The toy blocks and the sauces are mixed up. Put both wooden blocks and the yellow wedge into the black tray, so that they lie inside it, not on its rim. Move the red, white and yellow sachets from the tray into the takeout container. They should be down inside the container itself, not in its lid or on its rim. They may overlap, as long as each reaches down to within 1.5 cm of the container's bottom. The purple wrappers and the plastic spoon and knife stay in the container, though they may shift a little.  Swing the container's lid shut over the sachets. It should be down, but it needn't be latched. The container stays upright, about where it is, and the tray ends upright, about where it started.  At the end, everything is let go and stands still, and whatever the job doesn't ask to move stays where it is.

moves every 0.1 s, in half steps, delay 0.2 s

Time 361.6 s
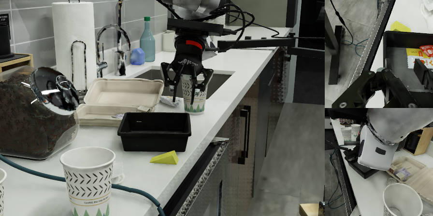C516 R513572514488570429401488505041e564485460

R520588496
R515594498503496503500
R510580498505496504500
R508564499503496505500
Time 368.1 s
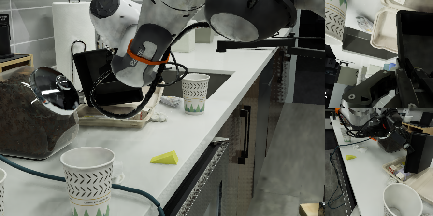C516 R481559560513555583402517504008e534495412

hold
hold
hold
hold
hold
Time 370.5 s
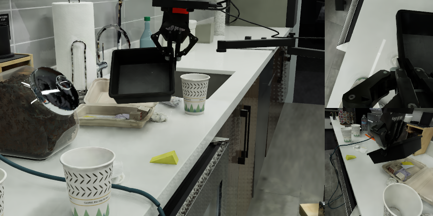C516 R508558543494598479400493498008e565475450

R531562373427488505492
R528572383428490503492
R513594421448494502492
R501608453465496501492
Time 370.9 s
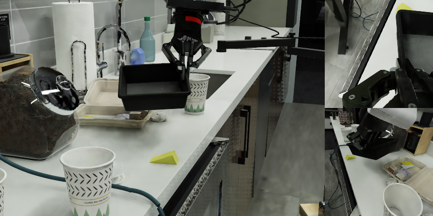C516 R515562522495583444401490494008e567477455

R490612478479498500492
R485608490486500501492
R486596495492502501492
R489588501494502500492
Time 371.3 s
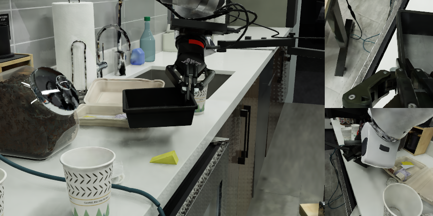C516 R517573515497572431401489493008e565484461

R492578503
R492570503
R492556503
R493546502
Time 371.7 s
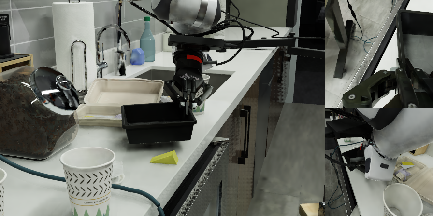C516 R517582515498571429401489492008e563489463

R493536499497504503532
R493532499497506503532
R493532499497506503531
R494532498499506502521
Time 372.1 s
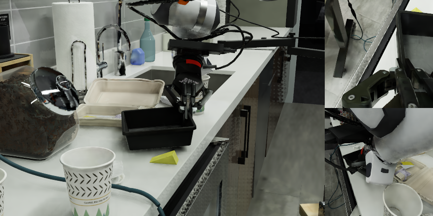C516 R516584515498571429401489492014e563491464

R497532497499504502512
R500526494
R500516494
R502508494
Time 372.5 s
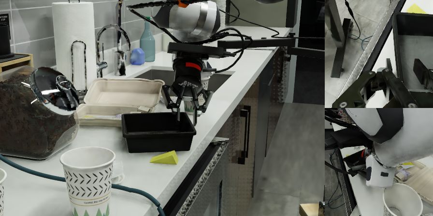C516 R516587516496570429401488494040e563492465

R502508494
R502508494
R502508494
R502508494
R502508494
R502508494
R502508494
R502508494
R502508494
R502494494
R502482494
R498446499502496501500
R493410502505490504500
R476402519517468515500
R460408534527448524500
R452434546536432526500
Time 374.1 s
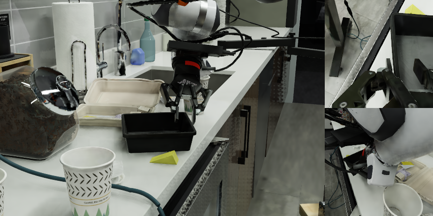C516 R514584516495571430401485492040e563491464

R447462552541426526500
R443484559544422528500
R442494563547422528500
R443496567547420528500
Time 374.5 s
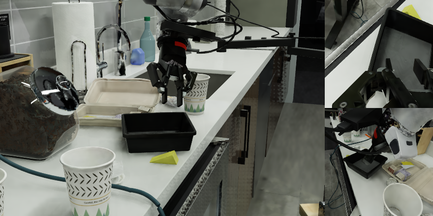C516 R505575522500581441412473462040e562490462

R445494569547420528500
R445490569546420530500
R443486567546422530500
R445482563546422530500
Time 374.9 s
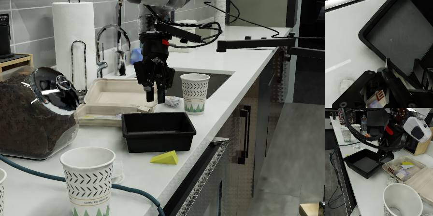C516 R495577531502592462438471427040e559490460

R446480559546422530500
R459480544540432524500
R471480533534442519500
R490478515520462510500
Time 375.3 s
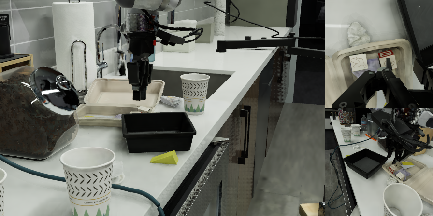C516 R484578542494598483474482405040e557489458

R503478503513476503500
R511478496507486498500
R512478495505490497500
R512478495505494497500
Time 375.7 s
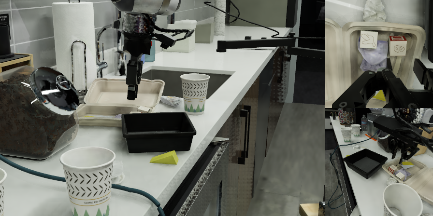C516 R479578545489599491492490401040e557488457

R512478495505494497500
R512480495505496497500
R508486494
R505494494
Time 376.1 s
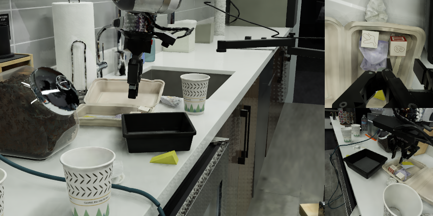C516 R480576545489599492495492400040e558487456

hold
R500506500
R499506504
R500502506
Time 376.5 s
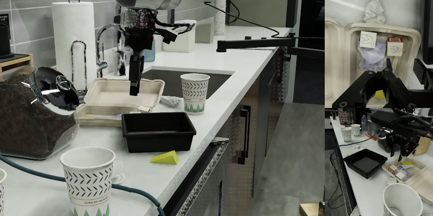C516 R481574544490599493496493400040e559484455

R499500507
R499500507
R499500507
R499500507
R498500506
R498500506
R497500503
R497500503
R497502503
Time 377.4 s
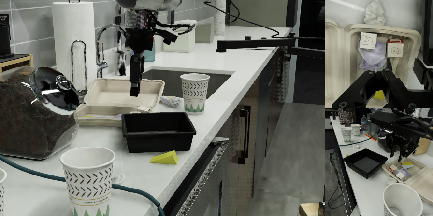C516 R481575544490599494495493400040e559484455

R497502503
R499502502
R497502500
hold
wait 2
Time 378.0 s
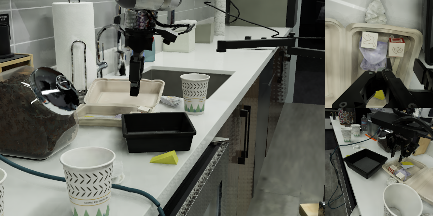C516 R481575545490599494496494400040e559484455

hold
hold
R503512497501500498507
R504522495504500498507
R504550495510500498505
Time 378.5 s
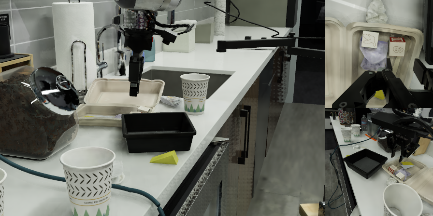C516 R481575545490599494496494400041e558485455

R507574495515502498500
R508586494513502498500
R509588492508502497500
R511570494
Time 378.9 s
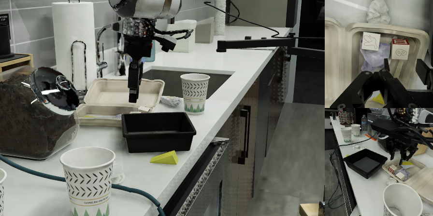C516 R480581545491600497496497400047e557486454

R510552498
R507530498
R505514497
R504500495503500503460
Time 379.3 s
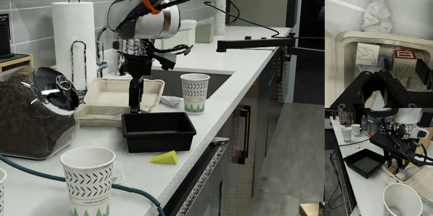C516 R481592545492600499495499400047e555488454

R504494495503500503460
R504494495503500503460
R505494494502500501466
R505494494502500501469
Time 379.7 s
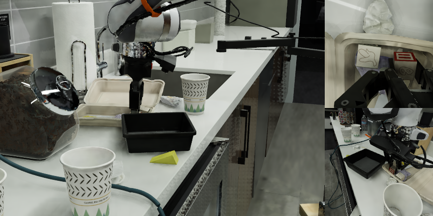C516 R481593545492600500495499400032e555489455

R505494494502500501469
R505494494502500501469
R505494494
R505496494
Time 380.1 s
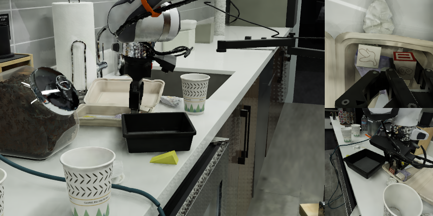C516 R481593545492600500495499400031e555489455

R505496491
R505496491
R502498491
R501498493
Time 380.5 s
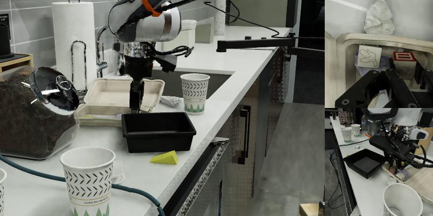C516 R481593545492600501495500400031e555488454

hold
hold
hold
R499502504
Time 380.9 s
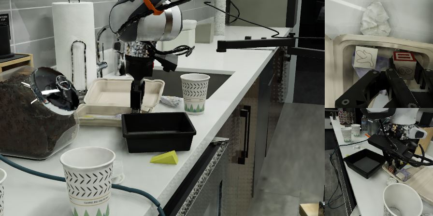C516 R482592544492600500495500400031e556487454

R499502504
R499502504
R499502504
R499502504
R499502504
R499488504
R499476504
R497440503
R499406502
R517386472497498500490
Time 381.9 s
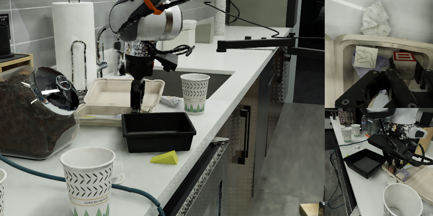C516 R482591544492600501496501400031e556486453

R537378442497496497490
R566412398495492496490
R590450358495488496490
R607482330494486495490
